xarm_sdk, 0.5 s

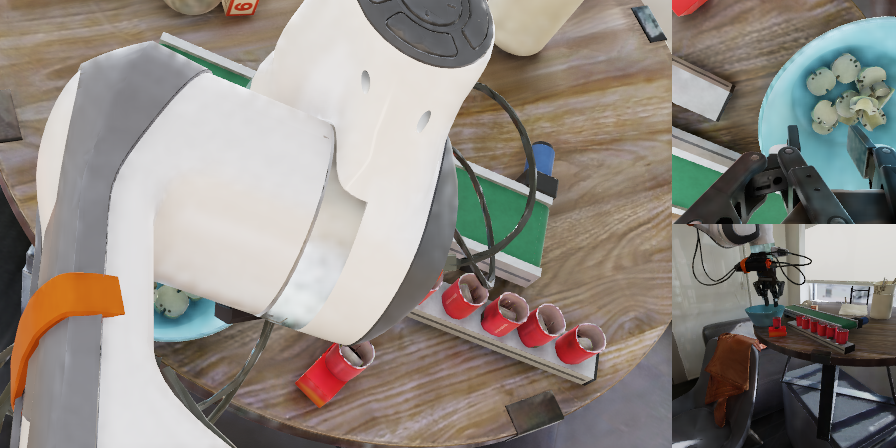R 592 -158 88, 13 3 -99, -10 100 2, 42. Camera 298 0 711, 40 -34 -85, -14 -94 31
arm.set_servo_cartesian([592.1, -158.1, 87.7, 179.0, 7.7, -174.6])
arm.set_gripper_position(402)

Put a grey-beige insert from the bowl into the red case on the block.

arm.set_servo_cartesian([593.9, -148.8, 81.9, 178.3, 7.9, -200.5])
arm.set_gripper_position(399)
